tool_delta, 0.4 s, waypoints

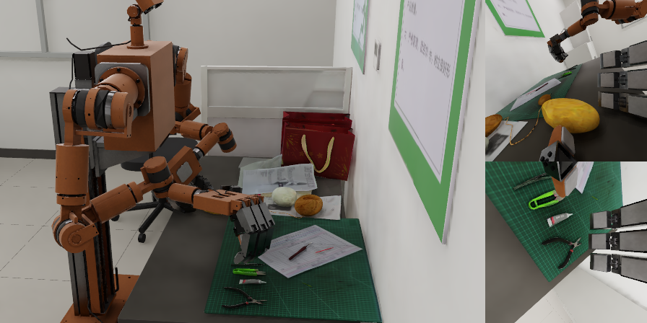R 11 761 1405, 0 100 -1, -4 1 100, 54, tips -134 -49 134, -154 -111 132, -132 -141 130, -108 -166 117. L -141 825 1902, 82 11 -55, -51 -28 -81, 77, tips -131 53 135, -168 138 128, -144 167 127, -118 192 115. Camera 866, 0 34 94, 100 0 0

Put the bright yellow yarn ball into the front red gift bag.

R500500500500500500499t500500500i501501500m500500500r501501500 L501498507500501500498t500500500i501499500m501499500r502498501
